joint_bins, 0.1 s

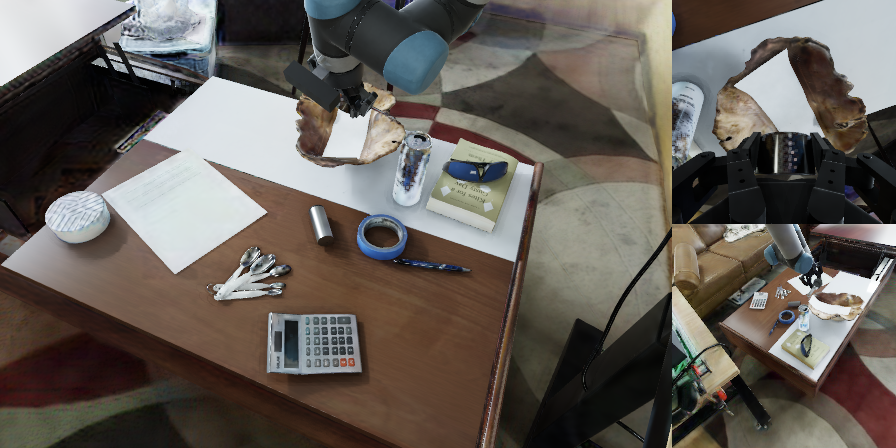R joints -181 -12 76 -167 -114 -89, 731 25 204, 20 -41 -89, 97 -2 22, 44. Camera 337 610 691, 37 -53 -76, -81 -59 3

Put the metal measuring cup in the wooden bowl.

128 138 114 133 116 118 13
